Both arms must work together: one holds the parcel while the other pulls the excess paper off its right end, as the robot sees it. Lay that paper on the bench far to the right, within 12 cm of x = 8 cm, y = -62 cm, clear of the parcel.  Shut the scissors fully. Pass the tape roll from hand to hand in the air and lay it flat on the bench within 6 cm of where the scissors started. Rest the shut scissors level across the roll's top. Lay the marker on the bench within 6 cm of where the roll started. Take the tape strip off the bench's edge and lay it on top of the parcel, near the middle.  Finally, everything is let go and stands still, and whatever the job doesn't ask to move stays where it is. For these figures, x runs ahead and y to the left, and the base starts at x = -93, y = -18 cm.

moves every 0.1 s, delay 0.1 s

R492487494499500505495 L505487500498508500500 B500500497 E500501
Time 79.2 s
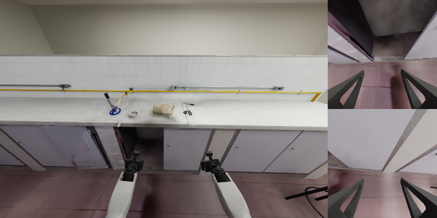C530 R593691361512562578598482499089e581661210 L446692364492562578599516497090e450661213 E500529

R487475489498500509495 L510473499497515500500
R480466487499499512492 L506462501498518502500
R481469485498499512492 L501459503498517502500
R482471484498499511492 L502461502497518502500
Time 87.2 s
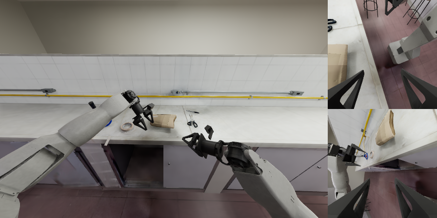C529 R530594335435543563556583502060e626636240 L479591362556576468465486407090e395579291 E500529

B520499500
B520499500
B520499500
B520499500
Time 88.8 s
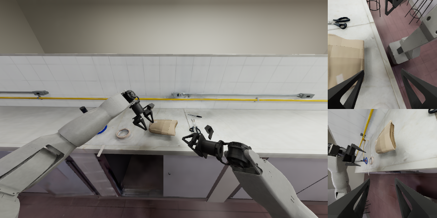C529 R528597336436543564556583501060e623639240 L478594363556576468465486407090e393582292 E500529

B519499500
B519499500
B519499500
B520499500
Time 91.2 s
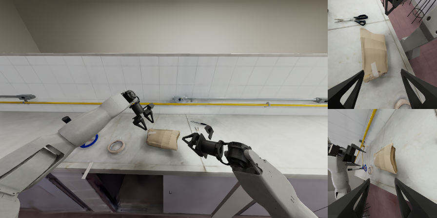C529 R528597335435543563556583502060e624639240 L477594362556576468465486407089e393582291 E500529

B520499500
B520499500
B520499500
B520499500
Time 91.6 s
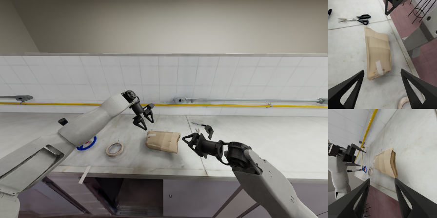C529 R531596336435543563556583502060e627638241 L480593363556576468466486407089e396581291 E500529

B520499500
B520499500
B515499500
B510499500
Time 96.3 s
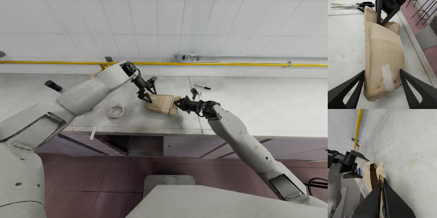C553 R517613344432544559557582504004e623634241 L484613352559574469469486406083e389582281 E500552

R513498494 L499506502
R515498494e520489493 L499506502
R522501494e525486491 L499506502e497491501
R530501494500500497500 L499506502e497490501
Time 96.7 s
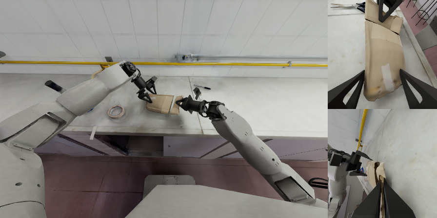C553 R521610342430541559554584505004e628632238 L484613352559574469469486406083e389581281 E500552

R532500493500500497500 L499505503
R530504490499500496500 L498506502
R532506495498500497500 L499504502501499502514
R534509499497500497500 L499502502501499502508
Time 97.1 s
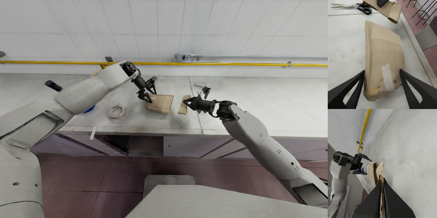C553 R532606340430540559553585506004e638626233 L484613352559575470469486406085e388579282 E500552

R538510504497500496500 L499496502501500501505
R538511504498500497500e514491483 L498489500e497487502
R534510504498500497500e508497484 L496476498e494481501
R527512501497500497500 L493463497
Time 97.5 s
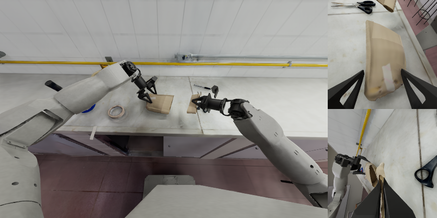C553 R547606343431541560554584505004e644621228 L484613352558576469470485406090e387576282 E500552

R521512499497499498500 L492454498
R517510500498500497500 L495464498
R524508503498501497500e502501491 L485479493
R531508503498500498500e503500488 L475486485
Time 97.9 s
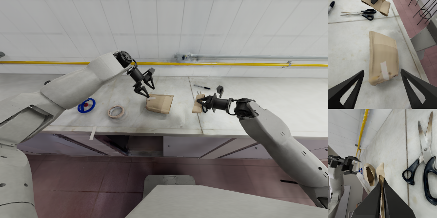C553 R553607343430542558554584505004e646619225 L481599353558576473471488405090e384571280 E500552

R536511503497500498500 L465493481e476486476
R536512503496500497500 L463495483e475486474
R537510503497500497500 L465495486500495500495
R538507504498500497500 L470491487502492500495
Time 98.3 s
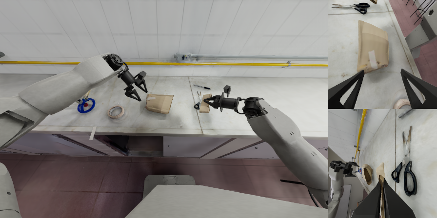C553 R566607345430542557553584503004e649617221 L467601346558576472472486405087e376568271 E500552

R537510503497500497500 L474493487502486500492
R537511503497500497500 L475496487501482500492
R536511503497500497500 L475498485500481500492
R537509503497500497500e520471493 L475499485501481500492
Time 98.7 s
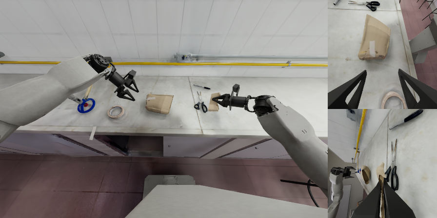C553 R580608347430544557554584502004e655610218 L458599343562578490496491401075e367565257 E500552

R537508502497500497500e523466493 L476499485501481500492
R541508503497500496500 L476498485501481499492
R540509504497500496500 L476497486501481499492
R537509503497500498500e516470496 L476499485501481500492
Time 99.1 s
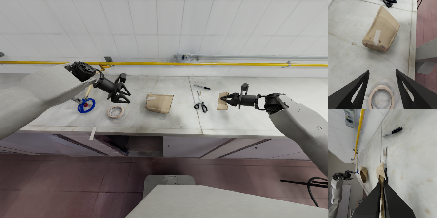C553 R594607349430544556554584501004e661600216 L449600340562578511525494403061e359562241 E500552

R535510502496499498500e519464497 L477499485501481500492
R540510502496499496500e519462498 L478498485500482500492
R542507504497500496500 L477498486500482500492
R539506503497500496500 L478498487501481500492
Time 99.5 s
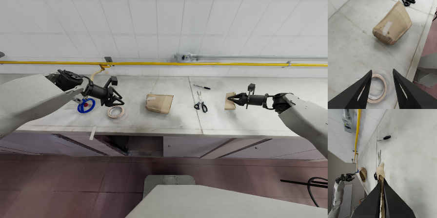C553 R607609351429545554553585499004e666591215 L439601336555578530551497414047e355558226 E500552

R537508502497500497500e511470500 L479499486502481500492
R537509503497500497500e513465501 L480500486501482500495
R539509502497500495500 L484506487500486499500
R536505503497500495500 L490510490500490499500
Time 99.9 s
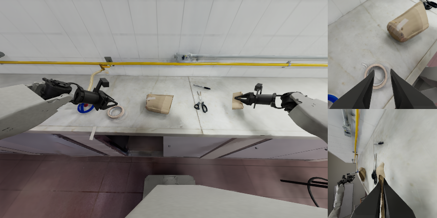C553 R620611352430547553554584497004e669582215 L430602333544577546572501430039e354553214 E500552

R525502503498500498500e506476504 L494509492500493499500
R519504501e507472504 L500508494
R521502501498500495500 L502508497
R519499503499501496500 L502508499
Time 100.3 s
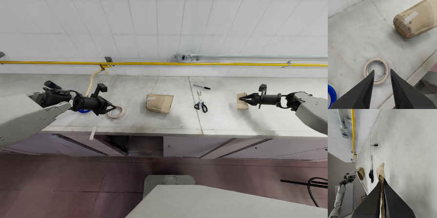C553 R627612353429548552554584495004e671575216 L428607331541577549576501435039e353552210 E500552

R512500501e503486502 L503507499
R509504499e503484502 L503505499
R512505499498500496500 L503504500
R514498502500500497500 L503505500
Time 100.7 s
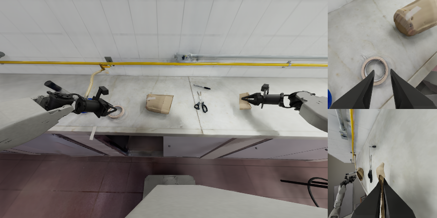C553 R630613353429548552553584495004e672572217 L428610331541577549576501435039e353552210 E500552

R512499501 L503504500
R508504499498500497500e501493501 L504501500
R504504498e502492501 L504499500
R504502499 L504498500
